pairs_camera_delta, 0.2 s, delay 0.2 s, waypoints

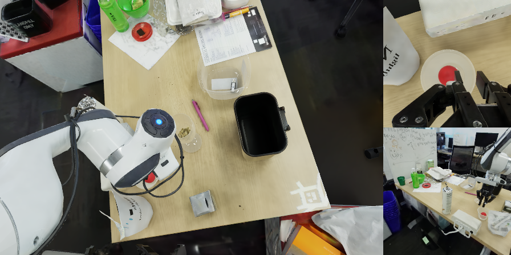R -156 121 764, -26 39 88, 10 -90 42, 26. Camera 825, -17 -29 -94

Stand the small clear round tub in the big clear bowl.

position x=+13 y=+6 z=-15 rotation rx=+6.0 ry=+4.7 rz=+12.8 grip=-1
